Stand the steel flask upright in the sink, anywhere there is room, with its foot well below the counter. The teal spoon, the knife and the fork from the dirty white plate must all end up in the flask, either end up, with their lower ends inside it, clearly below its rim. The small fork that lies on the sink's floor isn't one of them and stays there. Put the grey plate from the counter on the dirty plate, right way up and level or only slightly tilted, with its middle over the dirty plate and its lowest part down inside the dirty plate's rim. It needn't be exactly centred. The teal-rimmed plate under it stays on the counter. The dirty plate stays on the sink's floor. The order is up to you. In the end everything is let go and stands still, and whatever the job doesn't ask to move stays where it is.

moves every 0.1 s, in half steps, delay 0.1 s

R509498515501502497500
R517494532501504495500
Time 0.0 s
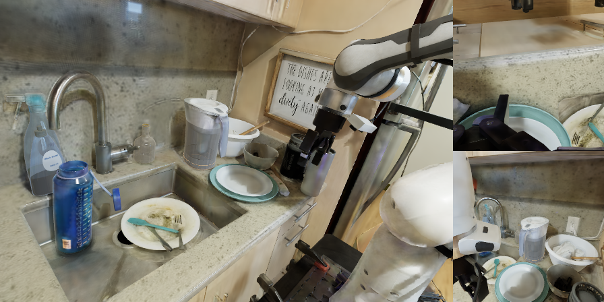C523 R573575411485598490429482432088e630475314

R540488576504508486483
R563480618507514480483
R583476656510518473471
R594476674509520469481
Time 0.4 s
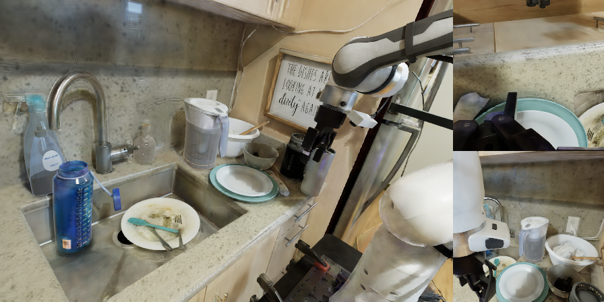C523 R579572422490599494425489434071e625472319

R597476684507522465472
R597478687506522464478
R590482668506522483485
R585488647505522501495
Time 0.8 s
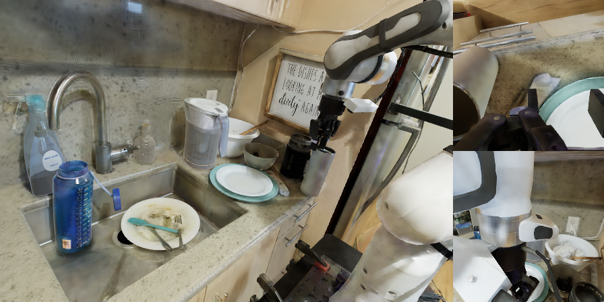C523 R592568446503600499418502442043e616467333

R562494598502514508500
R542494559501508506500
R517494529
R500494516
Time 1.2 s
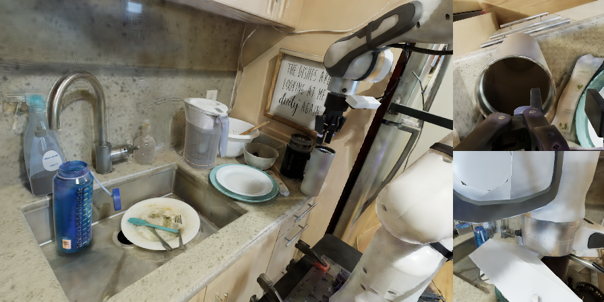C523 R601568457501600500414501448041e611466342

R495496512
R494496510
R496496509
R498498508
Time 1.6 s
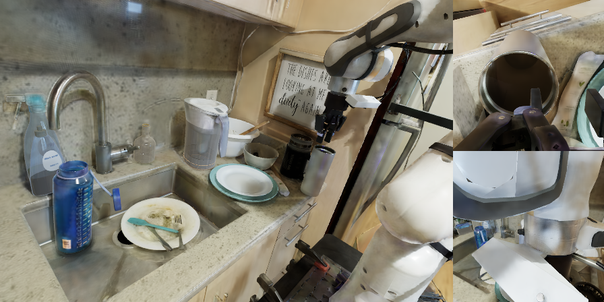C523 R600568457500600500414500448041e611466343

R500500504
hold
hold
hold
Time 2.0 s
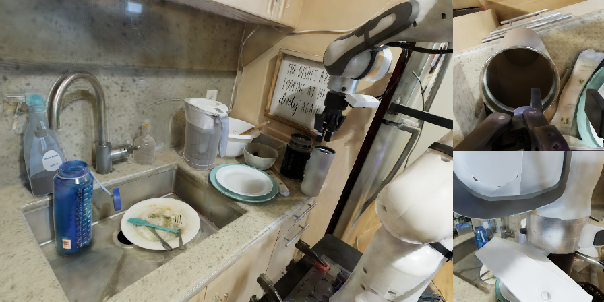C523 R600568458500600500415500448041e611466344

hold
hold
R502512499
R500526500
R499550498
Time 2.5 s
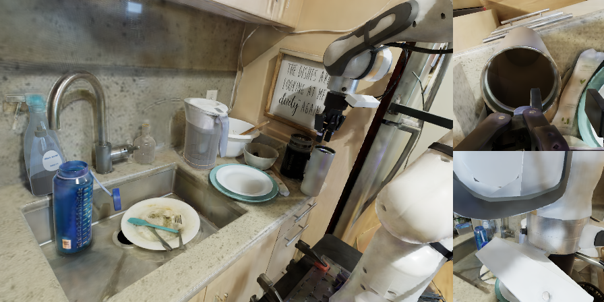C523 R600568459500600500415500448041e610466345

R498570497
R499580494498500501495
R500580493498500501495
R502562492498500501495
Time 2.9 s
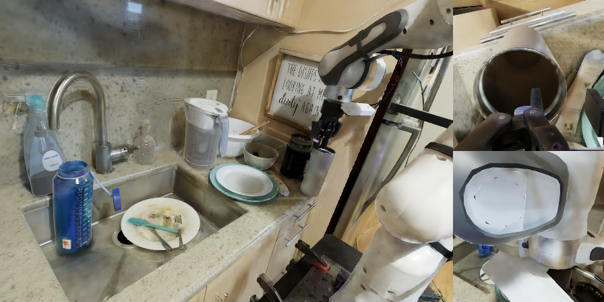C523 R600577459500600500415500448035e608466348

R504546491
R502526492
R502512492
R502506492502500503465
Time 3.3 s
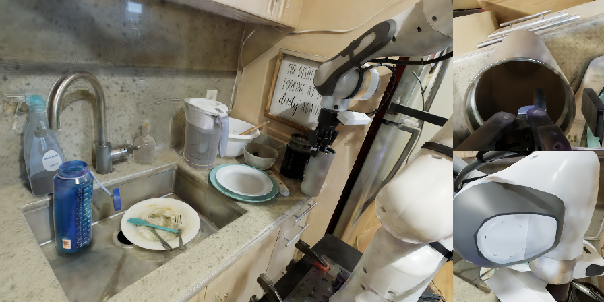C523 R600583459501600499415500448035e606466351

R502504492502500503465
R501504490501500502468
R500504488501500502478
R498502489501500502488
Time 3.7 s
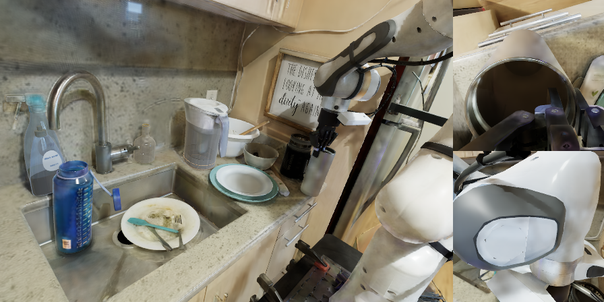C523 R600583459501600500415500448006e606466351

R498500492501500502495
R498500492501498502495
R498500492501498502495
R498500492
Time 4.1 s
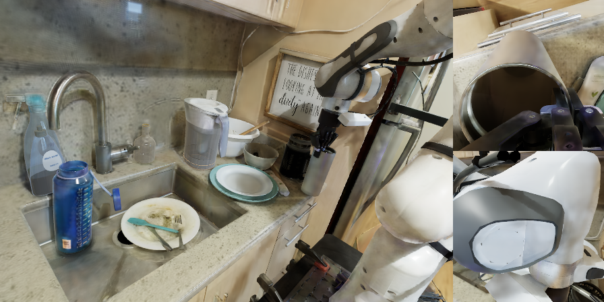C523 R601583459500600500415500448006e607466351

R496500493
R495500496
R496500498
R496484498500500496495
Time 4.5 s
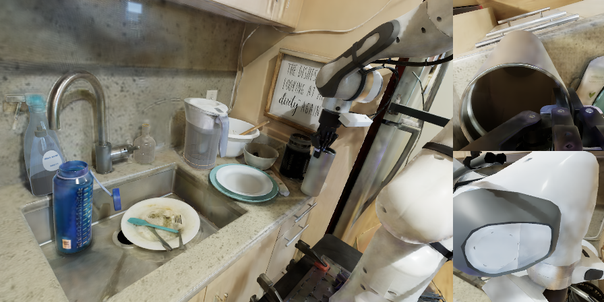C523 R600583458499600501415500447006e607466350

R492468495499498491495
R475442485501496483495
R459416473505496476495
R415418450506498471495
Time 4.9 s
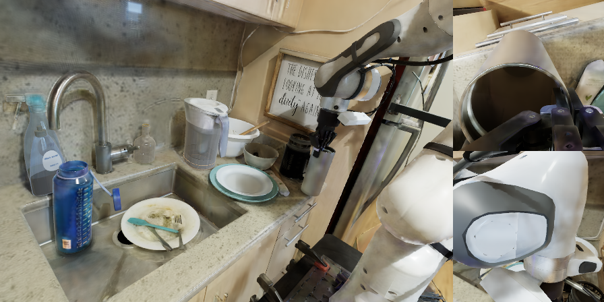C523 R597580456505600500417504444006e608466347

R382434430509498469495
R359456411509498469495
R351474402509498469495
R353484401509498469495
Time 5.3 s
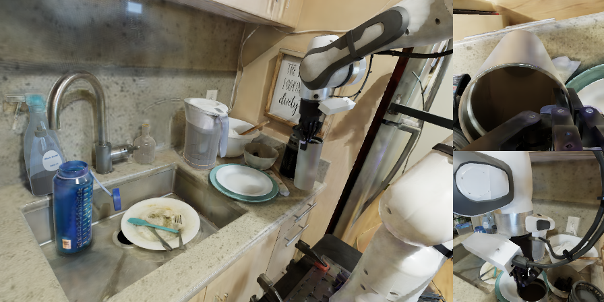C523 R576574445518598504422517440006e609466340

R355488404510500471495
R357490408509500476495
R358492412509502481495
R356496413508502486495
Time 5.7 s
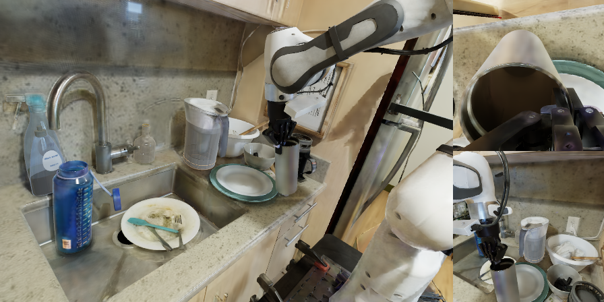C523 R552574428528596509427527438006e606465338

R350502415507504491495
R341506413505506497495
R337508413504506500495
R331512411501506502495
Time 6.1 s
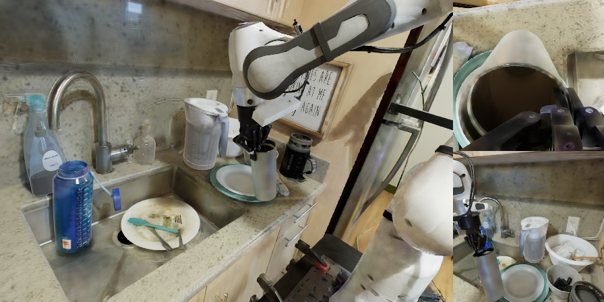C523 R530576413528595514428531438006e600465339

R329516411500504504495
R325524413497502506495
R323532412496500509495
R321542413494498510495
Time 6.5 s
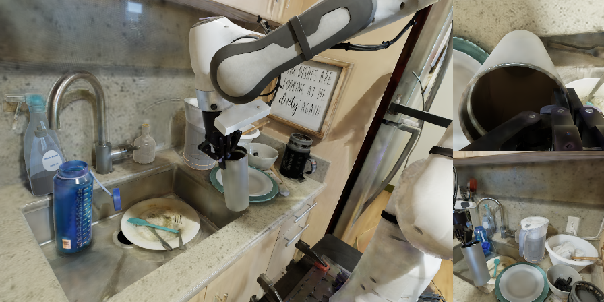C523 R507580397524596516429528436006e591466342

R320548411491496512495
R320556411488494512495
R317562411487492513495
R317566411485488514495
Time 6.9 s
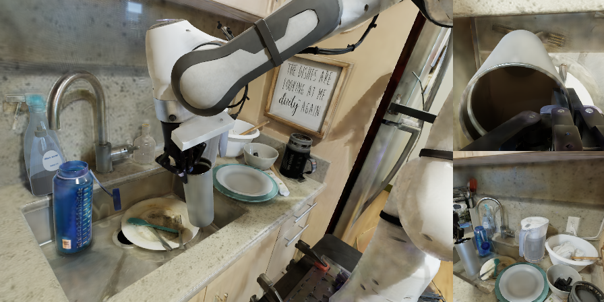C523 R484587383516598514432522430006e578469347

R316572409482486513495
R317574406480486514495
R317574406480486514495
R318576408480486514495
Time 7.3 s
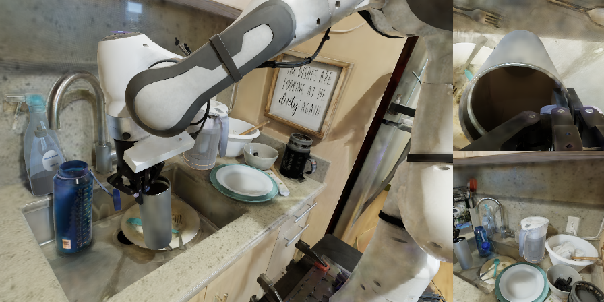C523 R461597369507599509439512421006e562476351

R320578409480486514495
R352588430483490510495
R383596451488492507495
R423596480490496503495
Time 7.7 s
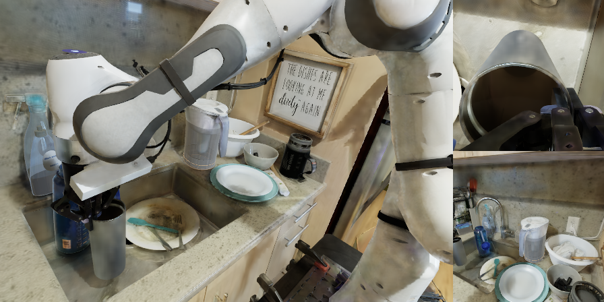C523 R442608355501600502445502417006e548486354

R449590500
R466570509
R473550514
R477530512
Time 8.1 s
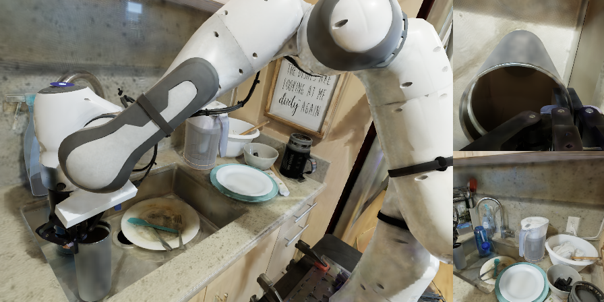C523 R438620354500600500446500416006e541493356

R477518509
R479510508
R480506509
R480506509
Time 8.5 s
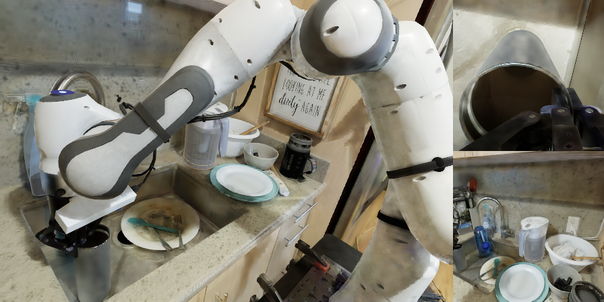C523 R438622354500600500446500416006e540495356

R481506511
R485508509
R490506506
R497504502
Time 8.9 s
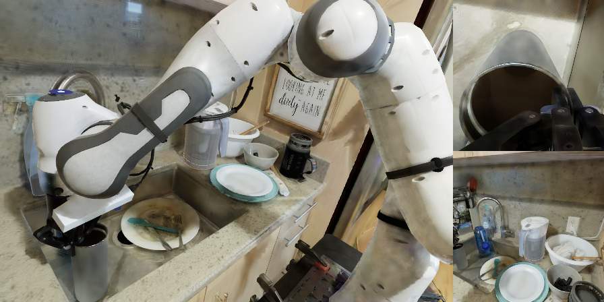C523 R435623355499600500445499416006e539496357

hold
R504498500
R506496499
R506496499
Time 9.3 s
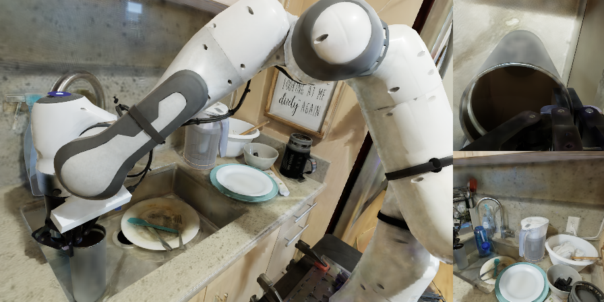C523 R435623355499600500445499416006e538497357

R506496499
R505496497
R503496498
R503496498
